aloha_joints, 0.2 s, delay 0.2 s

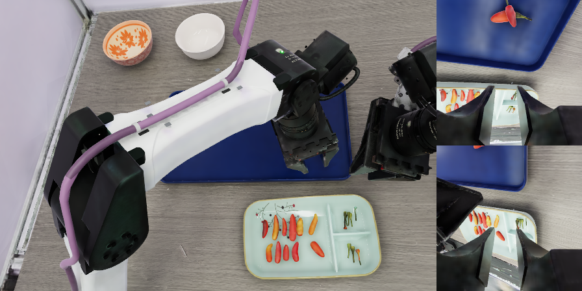R joints 29 89 61 -35 -13 39, 267 -81 102, 27 43 -86, -5 -89 -45, 27. L joints -43 118 96 -57 -3 -62, 293 -1 75, 17 -9 -98, 31 -94 14, 29. Camera 0 0 704, 44 22 -87, 10 -97 -20
[-0.755, 2.061, 1.680, -1.002, -0.051, -1.079, 0.33, 0.513, 1.555, 1.065, -0.609, -0.233, 0.686, 0.31]

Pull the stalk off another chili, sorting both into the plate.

[-0.696, 2.353, 2.112, -1.273, -0.154, -1.253, 0.35, 0.345, 1.811, 1.360, -0.760, -0.508, 0.482, 0.32]
